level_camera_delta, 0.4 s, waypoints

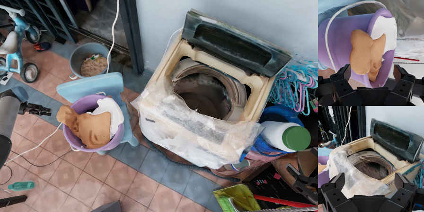R 406 589 44, -43 41 81, 88 0 47, 85. L -584 1020 313, 88 48 -7, 48 -88 -3, 73. Camera 1666, 0 95 32, 100 0 0

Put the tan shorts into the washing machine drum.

R500500500500500500500 L534525498500500500496
